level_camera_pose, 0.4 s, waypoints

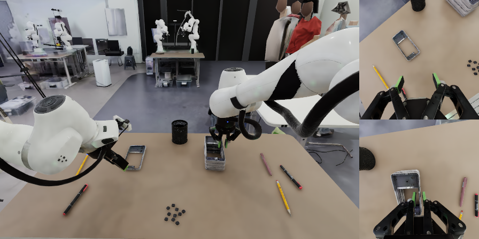R 193 513 749, 0 100 9, 100 0 -8, 18. L -227 475 576, 19 87 45, 84 9 -53, 81. Camera 585, 0 46 89, 100 0 0
R548628437500600509600500492018 L443619394519587545584509447081

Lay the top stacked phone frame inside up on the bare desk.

R548629437500600510600500492000
